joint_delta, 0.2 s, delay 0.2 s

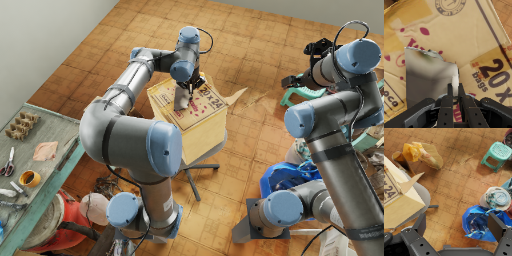R joints -72 -53 -113 -77 83 16, 368 -339 542, 47 1 -88, -1 -100 -1, 87. L joints -101 -103 -95 -72 90 -15, 529 40 330, 0 1 -100, 5 -100 -1, 9. Camera -162 19 1173, 50 2 -86, 0 -100 -2

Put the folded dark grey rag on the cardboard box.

L499497495507500498521
